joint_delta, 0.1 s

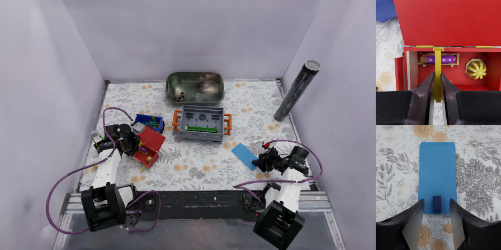R joints -35 43 21 -44 -54 -60, 183 -286 69, 65 53 -54, 63 -78 0, 40. L joints 13 61 34 -32 27 39, 245 303 75, 56 -34 -76, -54 -84 -2, 8. Camera -196 38 975, 54 1 -84, 0 -100 -1

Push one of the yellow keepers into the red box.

R500500500500500500501 L504501476505495502492
